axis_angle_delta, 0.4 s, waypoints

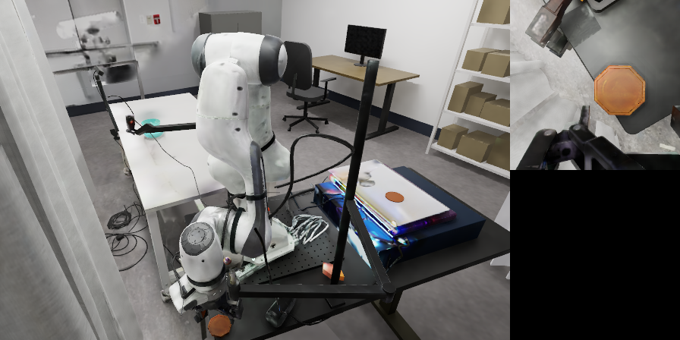R -248 178 66, 13 -9 -99, -52 -85 1, 79. Camera -766 255 836, 81 -28 -51, -33 -94 0

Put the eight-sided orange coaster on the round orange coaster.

position: 1.4 -0.5 -5.4; rotation: -0.02 -0.95 0.31 0.7; gripper: 8.0
